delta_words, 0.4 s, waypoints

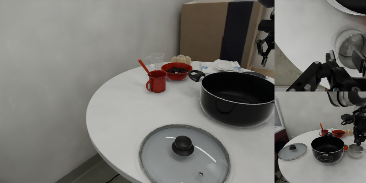R 505 283 660, -1 100 0, -73 -1 69, 34. Camera 418, -3 49 87, 100 7 0

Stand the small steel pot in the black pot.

R right 7 down 34 away 17 cw 1
